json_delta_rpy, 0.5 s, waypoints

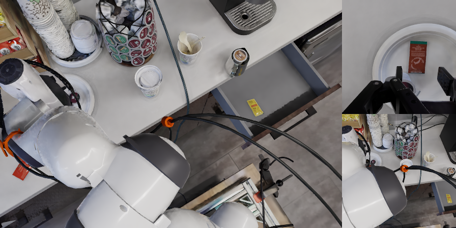R 594 217 111, 3 2 -100, 63 78 3, 55. Camera 163 25 1086, 23 -13 -96, -49 -87 0

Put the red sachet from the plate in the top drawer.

{"arm": {"position": {"x": 14.2, "y": 5.4, "z": -25.1}, "rotation": {"roll": -1.1, "pitch": 1.8, "yaw": -2.5}}}
